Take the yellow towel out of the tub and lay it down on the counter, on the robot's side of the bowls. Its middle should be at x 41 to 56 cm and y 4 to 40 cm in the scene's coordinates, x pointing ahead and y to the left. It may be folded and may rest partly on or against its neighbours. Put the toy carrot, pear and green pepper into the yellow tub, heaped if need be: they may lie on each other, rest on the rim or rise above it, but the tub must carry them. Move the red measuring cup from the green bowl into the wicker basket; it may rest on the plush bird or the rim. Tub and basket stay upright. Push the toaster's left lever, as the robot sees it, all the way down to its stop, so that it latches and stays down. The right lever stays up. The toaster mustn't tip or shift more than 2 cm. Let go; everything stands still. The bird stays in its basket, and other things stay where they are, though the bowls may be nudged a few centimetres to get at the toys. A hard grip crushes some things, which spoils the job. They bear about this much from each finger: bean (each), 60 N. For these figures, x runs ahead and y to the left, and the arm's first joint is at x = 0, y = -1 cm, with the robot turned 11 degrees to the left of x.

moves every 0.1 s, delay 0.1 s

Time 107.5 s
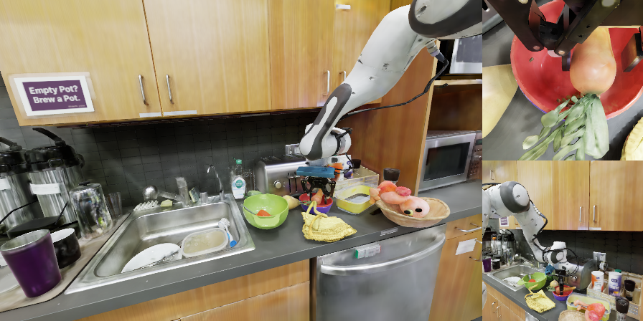C512 R581590419503600499420503559049e606452330

R497502502501500504460
R499501501501499502460
R500501499501499501465
R500502498500499500466
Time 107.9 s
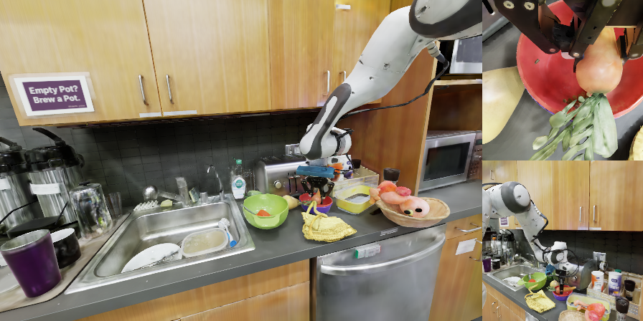C512 R580590420501600500420501559034e606452330

R500502497500499500466
R501501497500500500466
R501501497
R501501497
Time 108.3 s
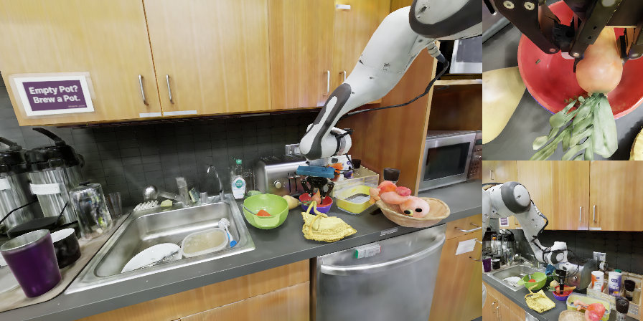C512 R580590420501600500419500559034e607452330

R501501497
R501501497
R501501497
R501501497
R501501497
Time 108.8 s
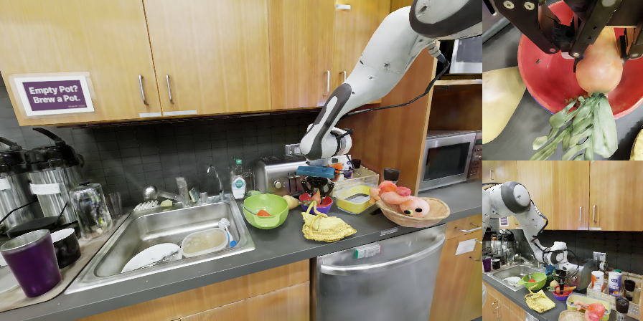C512 R580590420500600501419500559034e607452330

R501501497
R501501497
R501501497
R501501497
R501501497
R501501498
R500501498
R500501498
R500501498
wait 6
R500490499
R500480499
R501464499
R501449500
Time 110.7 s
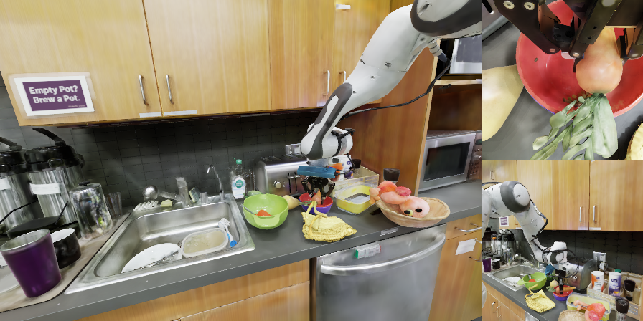C512 R581589419500600500419500559033e608451329

R510434504500502500490
R520427506501504499490
R544437509501509499490
R563452510501512498490
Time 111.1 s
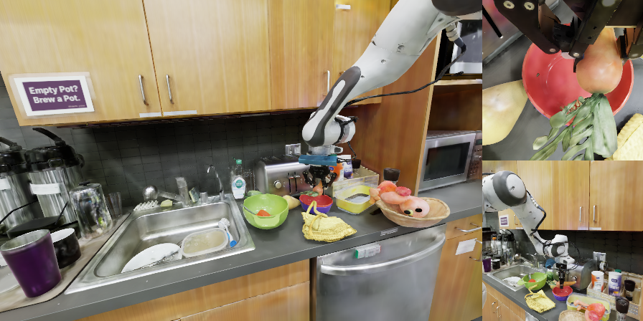C512 R584574420499600499421500561033e612446324

R577469510500514498490
R584480511500514498490
R581486512500513498490
R577487513501512498490
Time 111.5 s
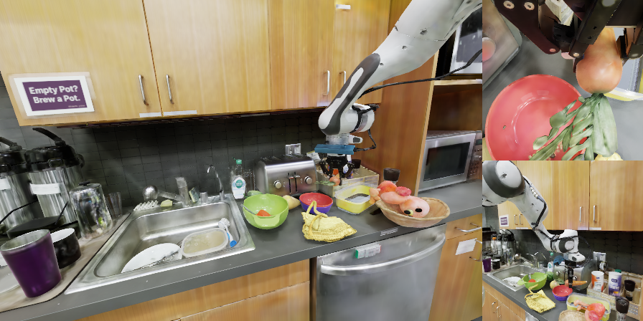C512 R608570422499600499431500572033e619442322

R565489513501509499490
R555490513501507499490
R538494512501504500490
R526499512501503500490
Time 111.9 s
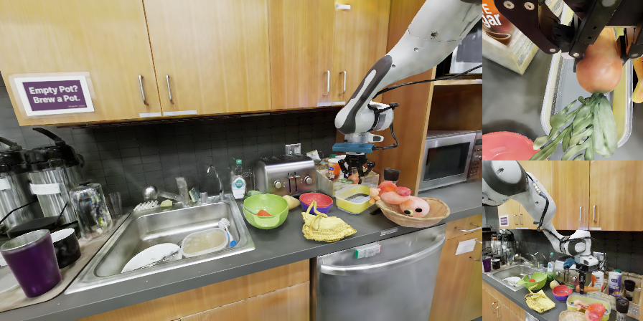C512 R627571423500600498438502579033e623442323

R513498512
R506497513
R503494514
R502491515
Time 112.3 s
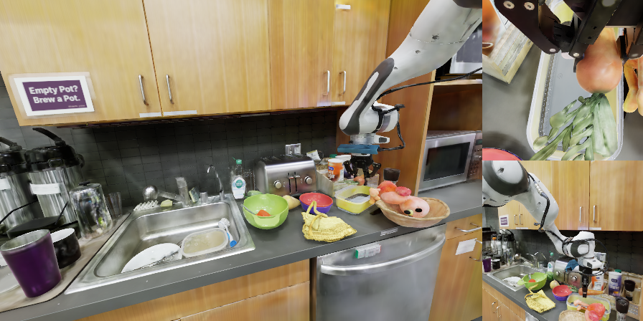C512 R630573422500600497440503580033e624443324

R502490516503500500490
R502490516503499500490
R502491514
R502493511
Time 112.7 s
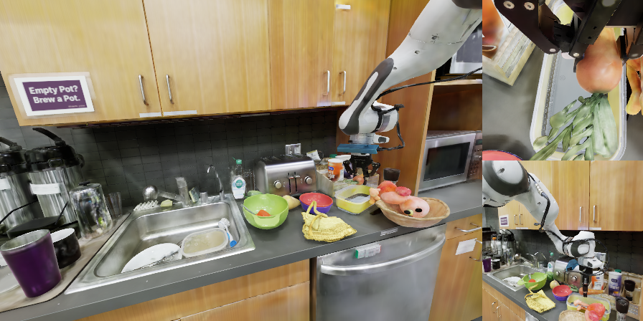C512 R630571425500600499439501580033e624443324

R502496506
R502499503
hold
R500502499
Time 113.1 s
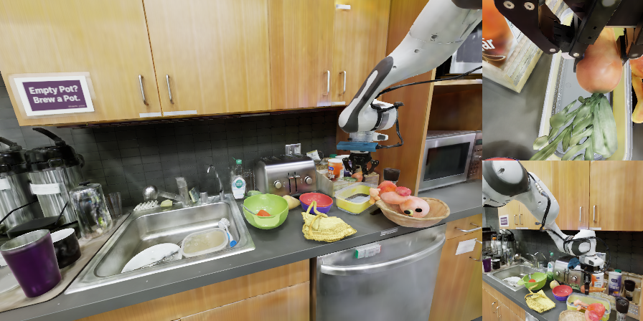C512 R630570427500600500439500579033e624443324

R500502498
R499501498
hold
hold
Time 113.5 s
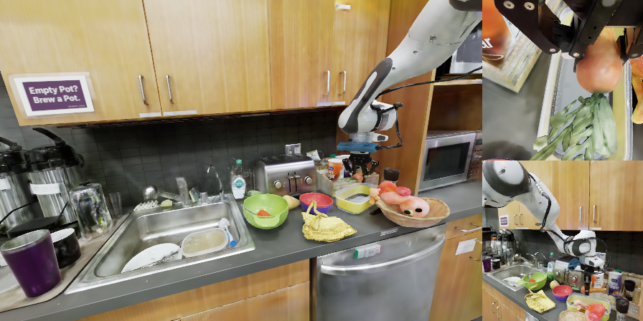C512 R630570426500600500439500579033e624443325

R499499499
R499499499
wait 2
R498509498500499500490
R498519498500497500490
R497530497500495500490
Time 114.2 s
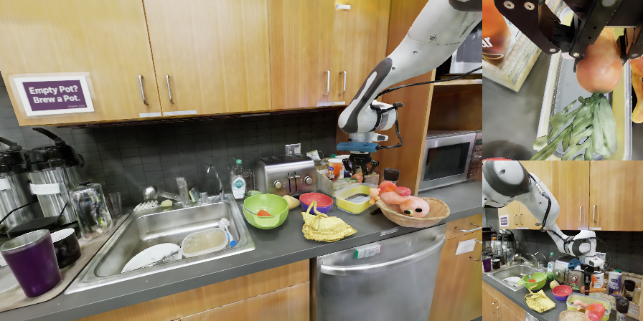C512 R630572426500600499438501578033e623444326

R497537498501494500490
R498535499502495499490
R500531500502496499490
R501526500502498500490
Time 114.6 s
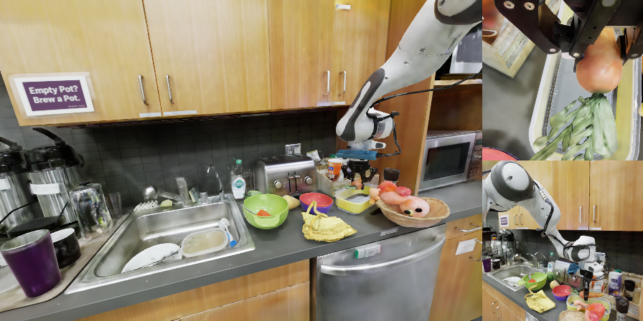C512 R629581425500600497434502575033e622447330

R501521500
R501514501
R501512501
R501510502503499500490
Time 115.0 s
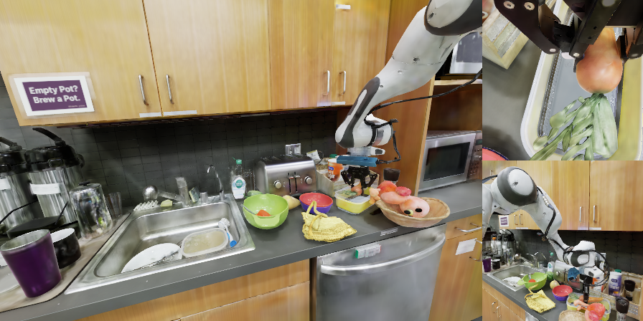C512 R629586425500600497434502575033e621449332

R501511502503499500490
R501512501
R501513501
R501512501
